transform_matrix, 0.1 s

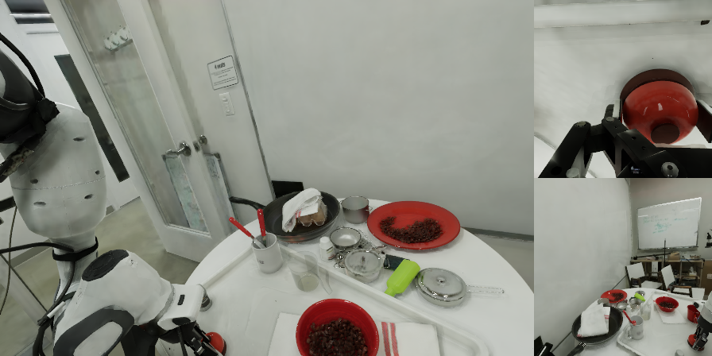R 371 31 22, 27 -1 -96, 5 100 1, 65. Camera 297 -453 578, 55 74 -38, 72 -65 -24
matrix: -0.961 0.052 0.272 0.371 0.052 0.999 -0.009 0.031 -0.272 0.006 -0.962 0.022; gripper: 0.065

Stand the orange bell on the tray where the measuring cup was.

matrix: -0.961 0.061 0.271 0.368 0.060 0.998 -0.010 0.029 -0.272 0.007 -0.962 0.019; gripper: 0.026
